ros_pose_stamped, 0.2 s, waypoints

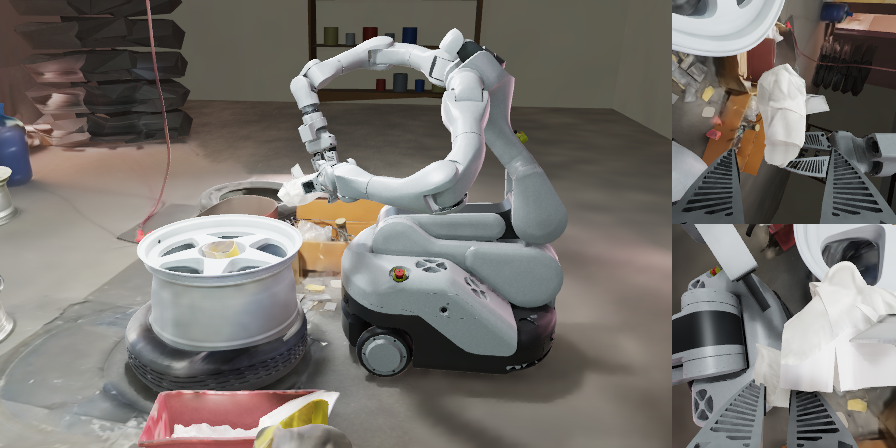R 405 -135 517, -32 27 -91, 91 -19 -38, 33. L 409 -25 548, 28 -90 -33, 36 -22 91, 118. Camera 109 1775 1073, 14 -93 -34, -99 -15 0
right_pose: {position: {x: 0.4045, y: -0.1354, z: 0.5168}, orientation: {x: -0.769, y: -0.603, z: 0.046, w: 0.209}}
right_gripper: {position: 0.0325}
left_pose: {position: {x: 0.4095, y: -0.0248, z: 0.5475}, orientation: {x: 0.781, y: 0.233, z: 0.007, w: 0.580}}
left_gripper: {position: 0.1181}

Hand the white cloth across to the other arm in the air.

right_pose: {position: {x: 0.4074, y: -0.1345, z: 0.5185}, orientation: {x: -0.755, y: -0.620, z: 0.050, w: 0.208}}
right_gripper: {position: 0.0269}
left_pose: {position: {x: 0.4132, y: -0.0276, z: 0.5480}, orientation: {x: 0.780, y: 0.227, z: 0.002, w: 0.583}}
left_gripper: {position: 0.1200}
